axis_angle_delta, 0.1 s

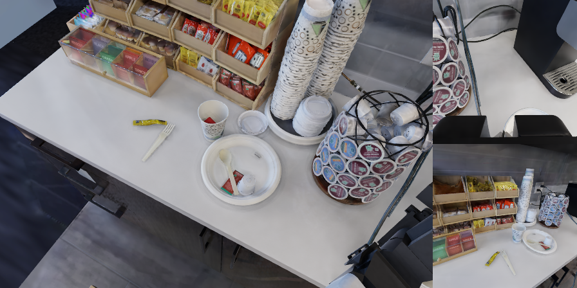R 445 -242 212, 75 -40 -53, -41 -91 11, 3. Camera 150 -8 769, 46 28 -85, 51 -86 0

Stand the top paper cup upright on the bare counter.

position: -1.3 0.8 3.6; rotation: 0.43 0.90 0.06 1.9; gripper: 0.1
